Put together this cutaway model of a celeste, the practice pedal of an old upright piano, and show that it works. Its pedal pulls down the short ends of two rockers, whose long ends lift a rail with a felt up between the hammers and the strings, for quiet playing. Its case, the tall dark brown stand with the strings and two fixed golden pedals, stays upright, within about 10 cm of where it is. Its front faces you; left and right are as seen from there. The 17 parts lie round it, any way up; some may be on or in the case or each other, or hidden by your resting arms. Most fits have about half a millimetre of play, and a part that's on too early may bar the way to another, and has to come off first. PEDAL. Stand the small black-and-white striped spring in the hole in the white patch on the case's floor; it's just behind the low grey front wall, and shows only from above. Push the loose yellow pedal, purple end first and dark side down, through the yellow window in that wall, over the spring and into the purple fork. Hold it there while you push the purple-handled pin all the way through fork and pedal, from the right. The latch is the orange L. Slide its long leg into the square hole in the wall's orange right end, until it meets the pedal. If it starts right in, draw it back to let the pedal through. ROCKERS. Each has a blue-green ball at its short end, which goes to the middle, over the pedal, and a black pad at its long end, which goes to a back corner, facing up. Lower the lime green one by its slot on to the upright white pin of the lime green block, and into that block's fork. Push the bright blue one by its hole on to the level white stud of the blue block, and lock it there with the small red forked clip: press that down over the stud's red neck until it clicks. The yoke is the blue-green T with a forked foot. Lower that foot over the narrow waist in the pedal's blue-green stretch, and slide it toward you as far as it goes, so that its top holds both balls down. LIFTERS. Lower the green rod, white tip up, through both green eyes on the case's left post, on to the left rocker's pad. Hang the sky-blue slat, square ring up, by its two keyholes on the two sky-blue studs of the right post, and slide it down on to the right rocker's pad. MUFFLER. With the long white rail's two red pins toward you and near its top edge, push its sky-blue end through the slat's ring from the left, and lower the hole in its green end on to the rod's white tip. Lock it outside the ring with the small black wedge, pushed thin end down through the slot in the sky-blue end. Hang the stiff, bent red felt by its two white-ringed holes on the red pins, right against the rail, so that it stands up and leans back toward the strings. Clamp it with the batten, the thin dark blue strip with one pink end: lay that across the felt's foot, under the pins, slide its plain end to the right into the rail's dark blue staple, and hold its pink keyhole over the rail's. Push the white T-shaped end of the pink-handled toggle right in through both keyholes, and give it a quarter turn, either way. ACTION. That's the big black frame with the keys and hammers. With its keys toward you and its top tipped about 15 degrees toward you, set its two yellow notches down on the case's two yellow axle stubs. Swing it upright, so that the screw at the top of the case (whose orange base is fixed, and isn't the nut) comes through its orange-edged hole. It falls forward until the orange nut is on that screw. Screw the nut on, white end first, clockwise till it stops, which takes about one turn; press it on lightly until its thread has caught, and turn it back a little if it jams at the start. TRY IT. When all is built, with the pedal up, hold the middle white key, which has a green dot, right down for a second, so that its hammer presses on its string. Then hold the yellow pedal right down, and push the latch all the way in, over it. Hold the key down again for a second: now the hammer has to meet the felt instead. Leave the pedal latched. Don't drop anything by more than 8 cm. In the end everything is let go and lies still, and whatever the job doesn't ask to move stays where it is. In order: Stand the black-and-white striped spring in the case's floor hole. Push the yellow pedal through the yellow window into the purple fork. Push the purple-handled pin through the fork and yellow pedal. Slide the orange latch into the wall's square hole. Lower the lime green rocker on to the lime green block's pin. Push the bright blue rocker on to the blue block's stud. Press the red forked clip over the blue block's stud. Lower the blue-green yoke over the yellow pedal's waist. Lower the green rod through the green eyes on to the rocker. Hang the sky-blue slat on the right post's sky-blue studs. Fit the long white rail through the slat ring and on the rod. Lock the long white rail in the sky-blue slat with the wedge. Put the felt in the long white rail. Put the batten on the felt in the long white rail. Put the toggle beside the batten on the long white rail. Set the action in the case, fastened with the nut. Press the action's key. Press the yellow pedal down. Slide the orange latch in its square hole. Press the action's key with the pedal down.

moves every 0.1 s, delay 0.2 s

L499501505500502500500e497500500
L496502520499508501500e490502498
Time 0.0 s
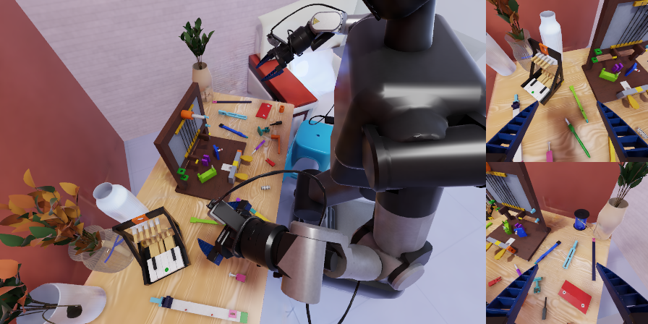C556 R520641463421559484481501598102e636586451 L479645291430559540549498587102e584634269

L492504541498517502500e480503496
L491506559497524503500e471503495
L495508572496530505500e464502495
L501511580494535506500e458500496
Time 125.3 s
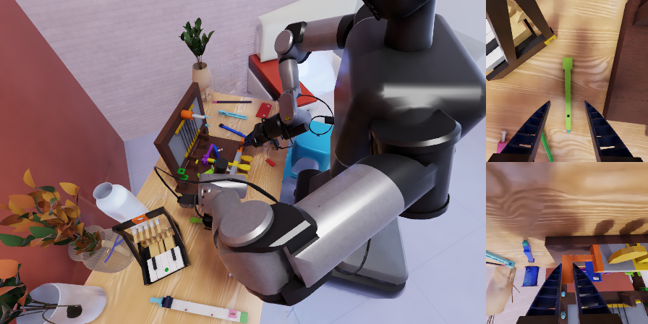C556 R499689400434574517475500403018e547600440 L470692309475597503512500599059e508582261

R499500499
R499500498
R499500497
R499500497
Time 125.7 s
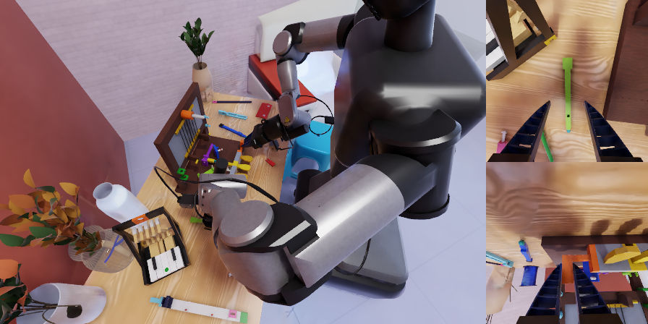C556 R499689398434574517476500403018e545600438 L470692309475597503512500599059e508582261

R499500498
hold
hold
hold
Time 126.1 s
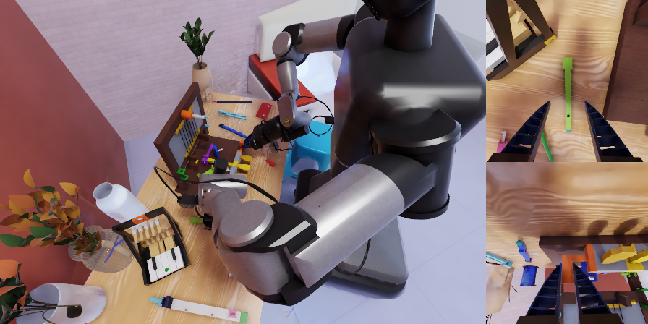C556 R499689397434574517476501403018e545600437 L470692309475597503512500599059e508582261

R499500500500500500514
R500500500500500499508
hold
hold
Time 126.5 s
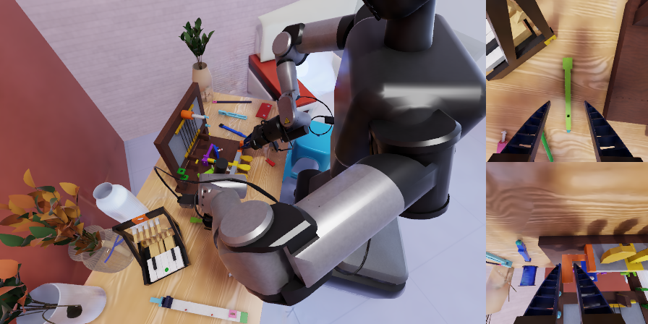C556 R499689396435574517476501403024e545600437 L470692309475597503512500599059e508582261

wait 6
R503496499
R507491498
R509489498
R509490498
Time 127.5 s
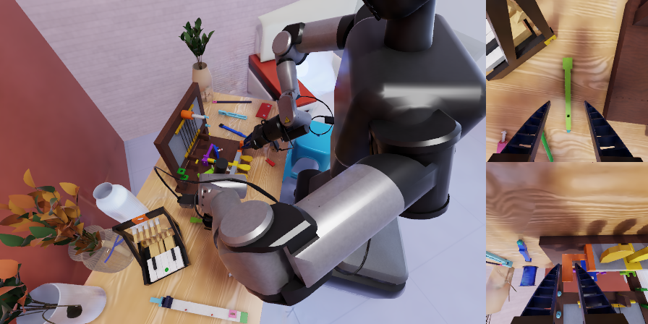C556 R500688396435574517476501403026e545600437 L470692309475597503512500599059e508582261

R509490498
R509490498
R509489498
R508490498
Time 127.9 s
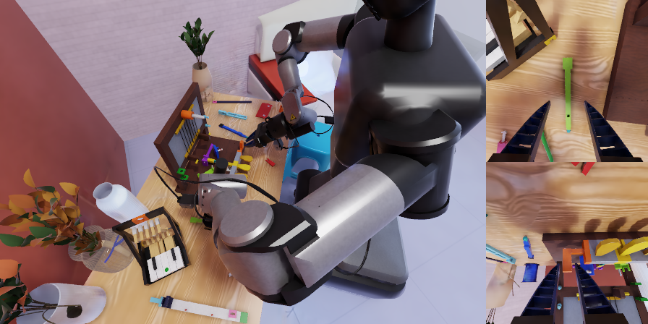C556 R503683395435574517476501403026e545599438 L470692309475597503512500599059e508582261

R504494499
R501498500e496497498
Re496497498
hold
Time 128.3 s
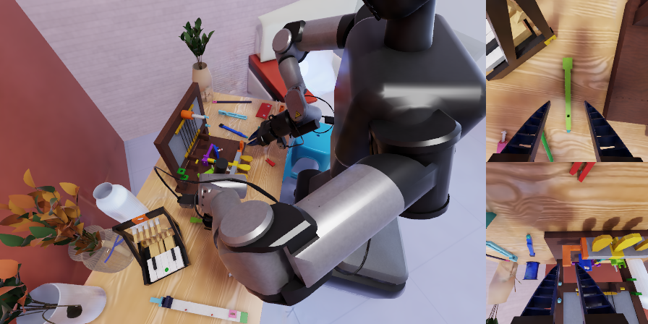C556 R506680395435574517476500403026e545598438 L470692309475597503512500599059e508582261

hold
hold
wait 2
L499506501500500501468
L498512501500500501468
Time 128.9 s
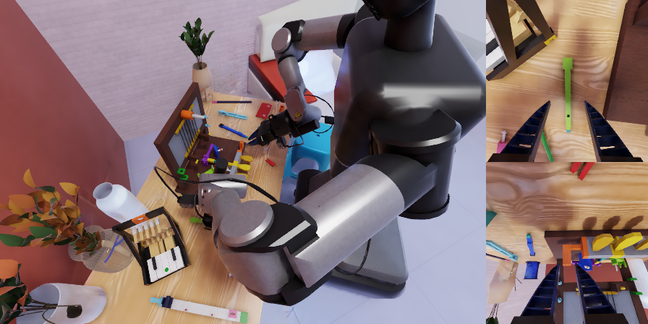C556 R506680395435574517476501403026e544598438 L470692309475597503512500599059e508582261

L500516501500500500480
L499516500
L499514500
L500512500
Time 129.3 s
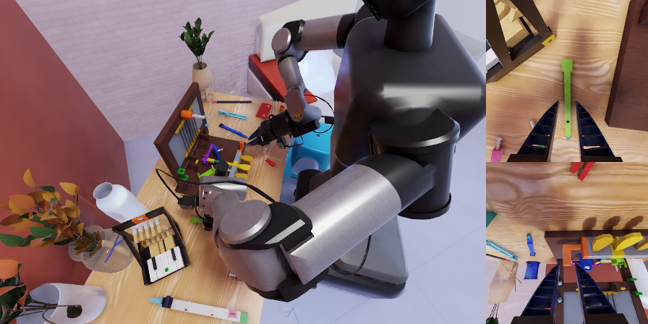C556 R506680395435574517476501403026e544598438 L469696309474597503512500599028e508585263

L500511500
L499510501
L499509501
L499509501
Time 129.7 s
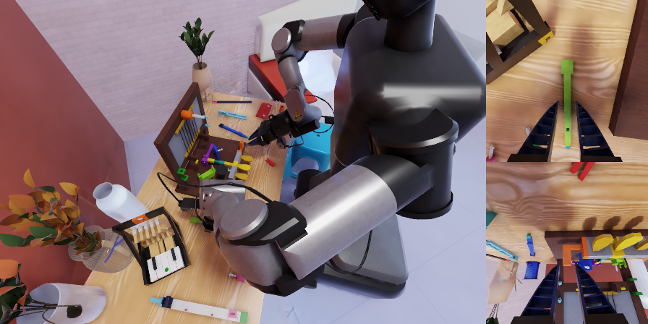C556 R506680395435574517476501403026e544598438 L468700309474597503512500599028e508588265

L500507500
L501504500500500500472
L502502500500500500472
L502501501500500500485
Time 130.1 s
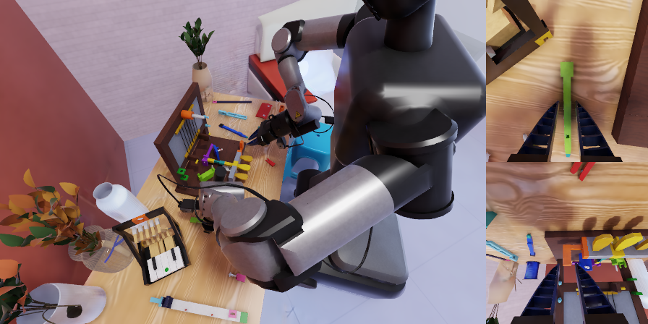C556 R506680395435574517476501403026e544598438 L467703309474596503512500599028e508590266

L502501501500500499489
L502502500500501499489
L502501500500500500489
L501495500
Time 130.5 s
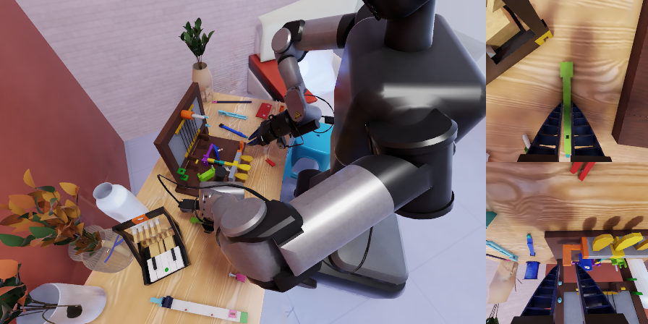C556 R506680395435574517476501403026e544598438 L467703309474596503512500599011e508590266

L502489500
L498484499
L497483501
L496488501
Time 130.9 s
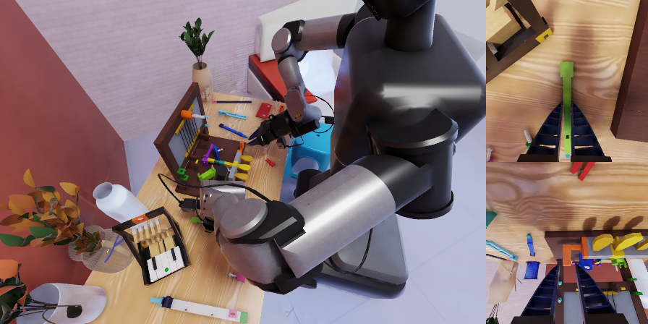C556 R506680395435574517476501403026e544598438 L468701309475597503512500599012e508589265

L497493501
L497496500
L497497501
L497497501
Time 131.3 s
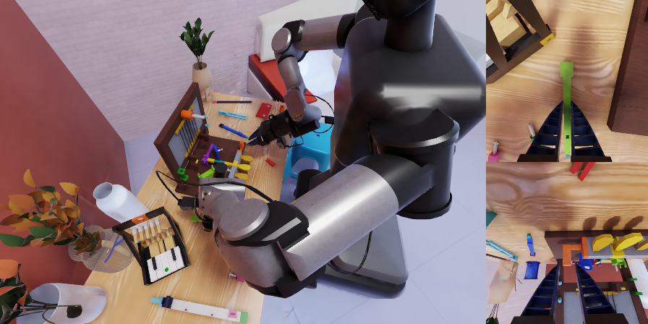C556 R506680395435574517476501403026e544598438 L468698309474597503512500599012e508586264

L497497501
L497497501
L498498500
hold
hold
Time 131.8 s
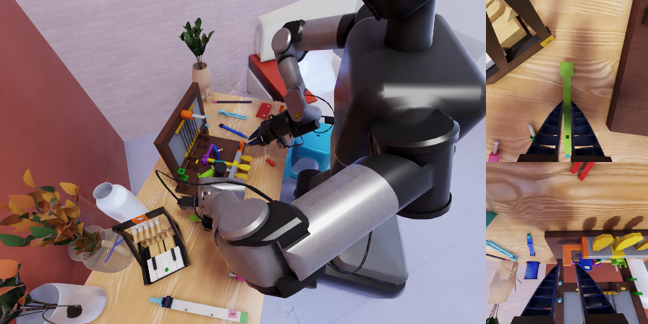C556 R506680395435574517476501403026e544598438 L468697309474597503512500599012e508586264

hold
L500501501501500500490e501500499
L502502505504501500490e502501496
L505504511509501500490e505503492
L509505515512500499490e508504488
L512504518515500499490e510505485
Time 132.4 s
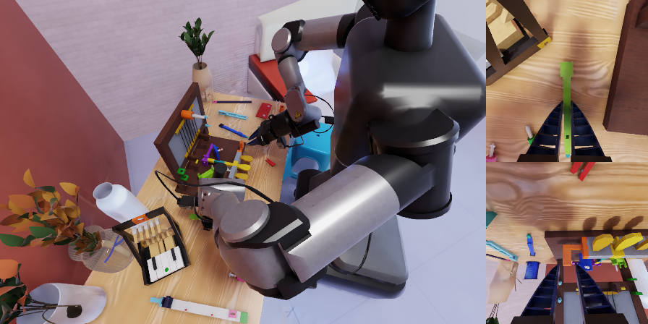C556 R506680395435574517476501403026e544598438 L468697311474596508512496599012e508586263

L514500521518500500490e512505482
L516496521520500500490e514504480
L518492522522500500490e515504479
L518486522522500500490e516503479
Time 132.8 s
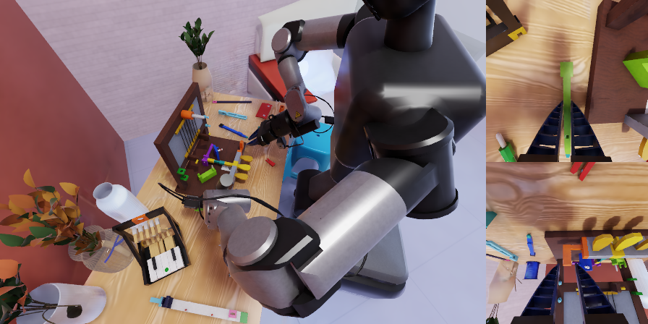C556 R506680395435574517476501403026e544598438 L472697320474591531513472595012e512588256

L520481520522500499490e517502480
L519476518522500500490e517501480
L520474514521501500490e517500481
L520472511520501500490e516498483
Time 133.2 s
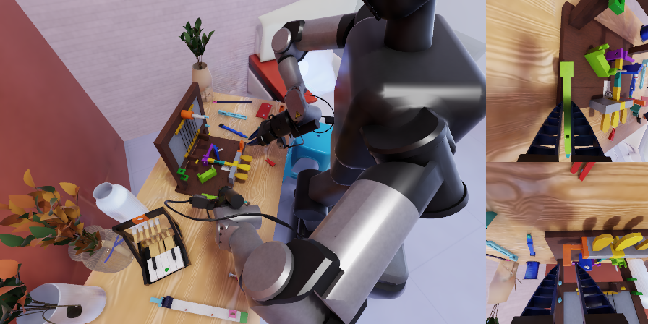C556 R506680395435574517476501403026e544598438 L479689330473576559514443581012e519588248

L518471507518500500490e516498485
L517473505515501500490e514498487
L514477504512501500490e511497490
L511483502509501500490e508498493
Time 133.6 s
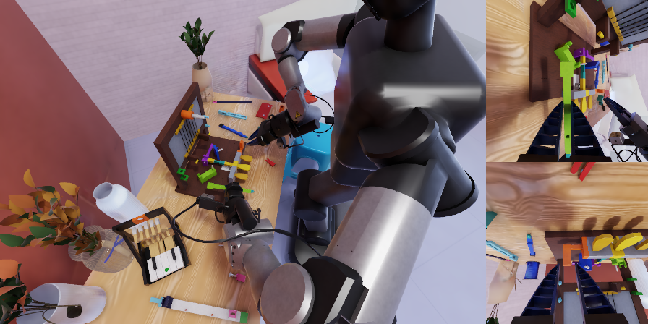C556 R506680395435574517476501403026e544598438 L486677335474557578515422561012e525588242

L507490500506500500490e505499496
L503497499e502500498
L502501499
L502502499
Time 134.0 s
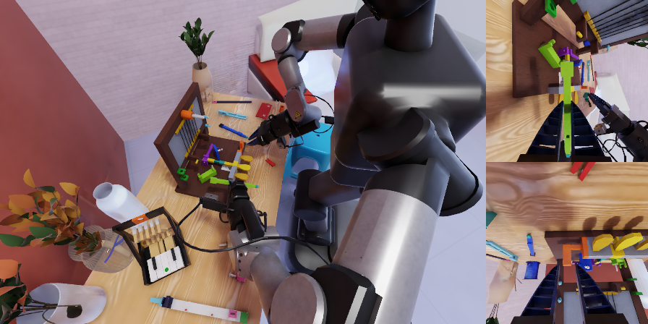C556 R506680395435574517476501403026e544598438 L489670336474547584516416552012e528587239

L502502499
L502502499
L501501499
hold
hold
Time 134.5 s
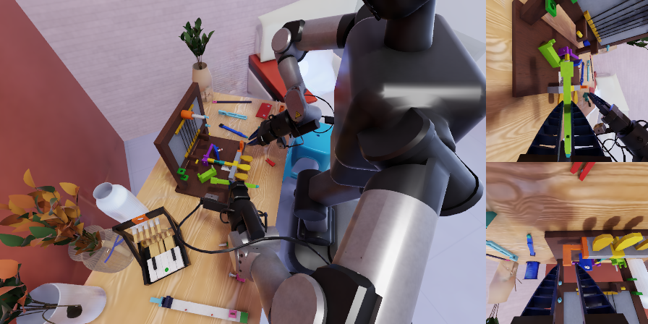C556 R506680395435574517476501403026e544598438 L489670336474547584516416552012e528587239

hold
L502498506502500500490e500504501
L506491523510501502490e503517503
L512479542520502504490e509535507
L512468548527500505490e518549510
L507460541531494506490e529555511
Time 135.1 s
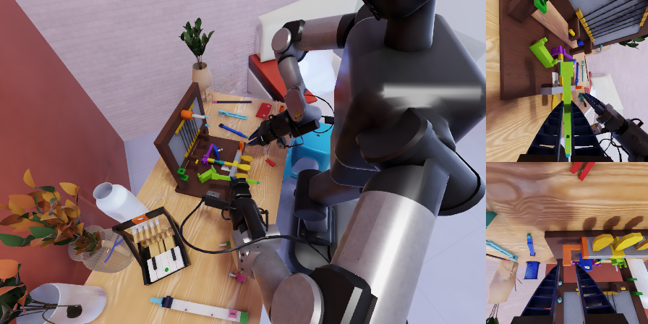C556 R506680395435574517476501403026e544598438 L491667342474538589518411543012e530592240

L498457525532488507490e540556513
L491461504529484507490e547550514
L486469486524481507490e548540513
L487480478517482505490e541528511
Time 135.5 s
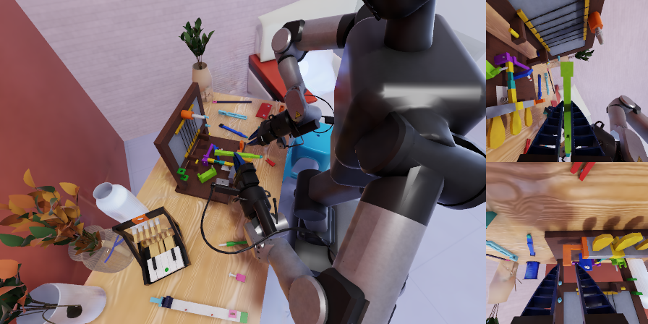C556 R506680395435574517476501403026e544598438 L493651356464494593526404504012e541612245

L491490482509488503490e527516507
L496497492503495501490e512506503
L498499498
hold
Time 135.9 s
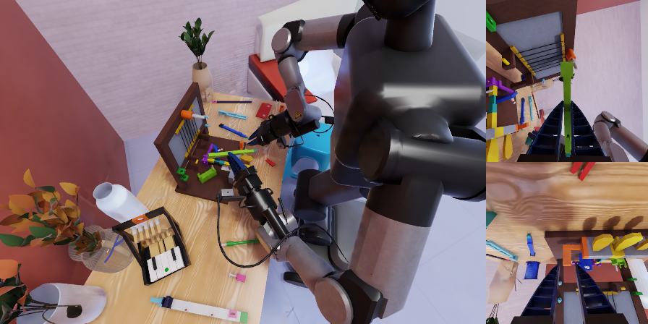C556 R506680395435574517476501403026e544597438 L489643350448473581533406490012e555623249

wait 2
R501498498494504498509
R501496496488509495509
R500494495485511493506
R499493495485512493500
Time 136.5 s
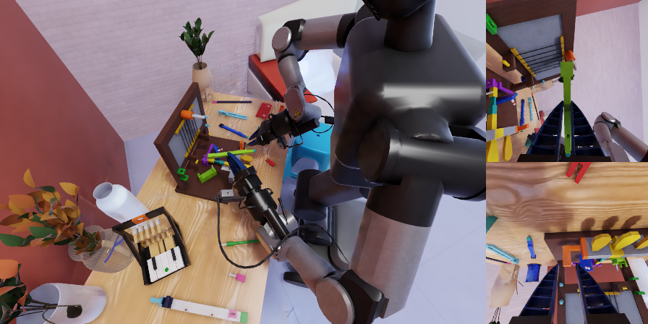C556 R506680394438577515471496404031e544596439 L488643350447473580533406490012e555623249

R498492495486512494500
R498492494486511494500
R499492495485511493500e502480512
R498492495485512494500e503480512
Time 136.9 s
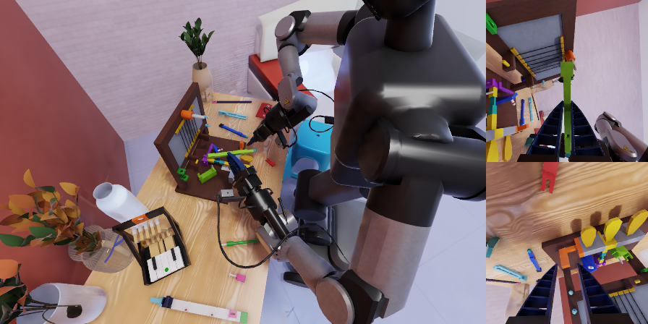C556 R507678392449586508455481413034e546592445 L488643350447473580533406490012e555623249

R496491496486511495500
R498492495486511493500
R498492496486512493500
R496492496486512494500
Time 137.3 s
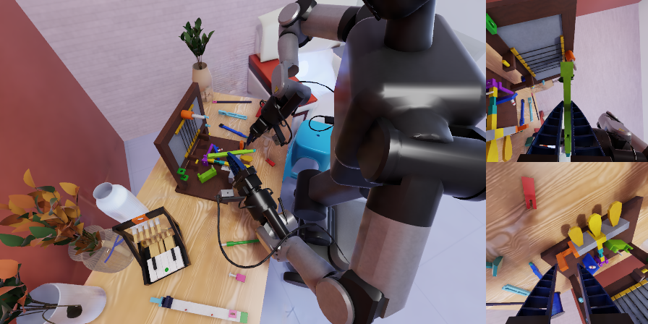C556 R508676390459591497438470427034e549585450 L488643350447473580533406490012e555623249

R498493497486512493500
R499494497487512493500
R498493496487512493500
R499493496486512493500
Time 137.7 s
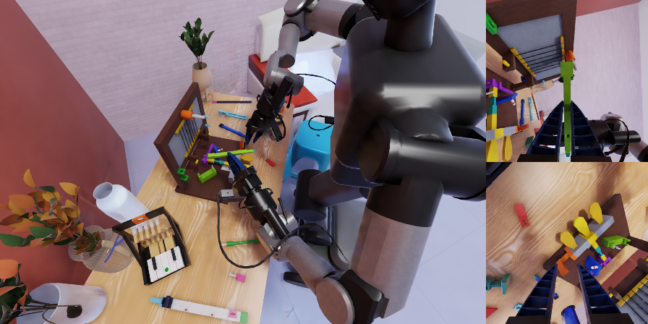C556 R508673387468593484424464446034e553581454 L488643350447473580533406490012e555623249

R498493497486512493500
R500494497487512493500
R499493497487512493500
R500493496486512492500
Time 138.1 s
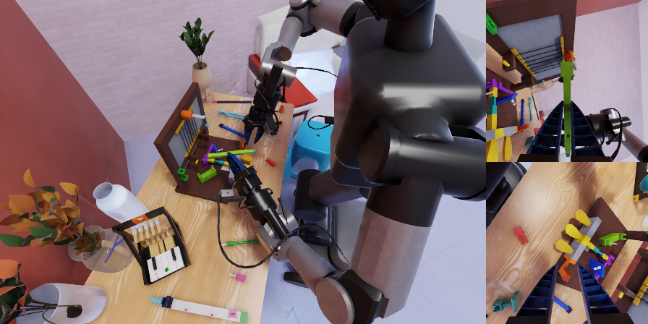C556 R509670384474592470413464467034e557578458 L488643350447473580533406490012e555623249

R499493497487512492500
R499494497487512492500
R499493496487512492500
R499493496488512492500
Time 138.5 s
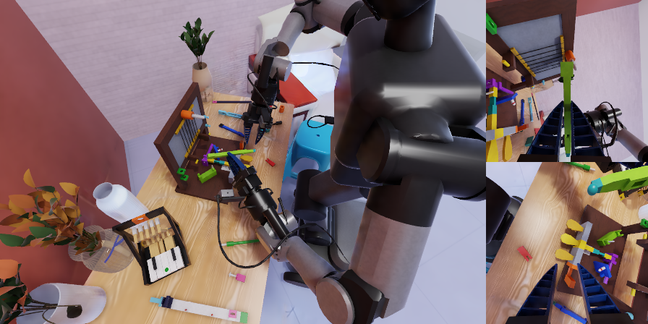C556 R509667382479587456405471489034e561577460 L488643350447473580533406490012e555623249

R499496498493507496500
hold
hold
hold
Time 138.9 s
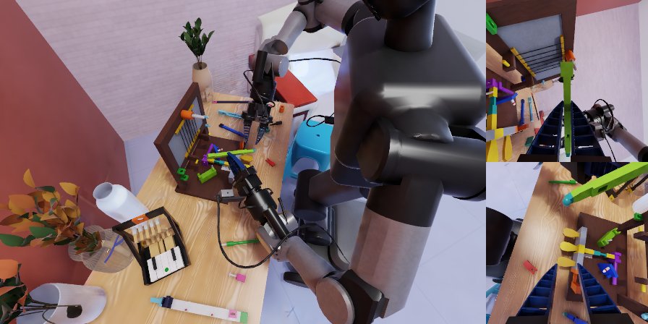C556 R509665380480582447402479504034e563577462 L488643350447473580533406490012e555623249

hold
R500496498494505496500
R500493494489509492500
R500492495488511491500
R501492494488511490500
R501492494487511490500
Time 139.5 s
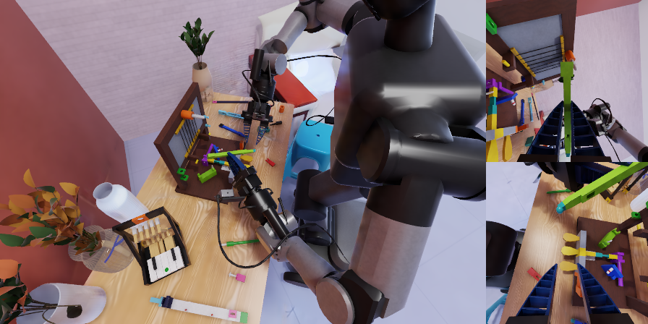C556 R510663378482578440402488514034e565577462 L488643350447473580533406490012e555623249

R501492493487511490500
R502492494488511489500
R502492494488511490500
R502492494487511490500e515518501
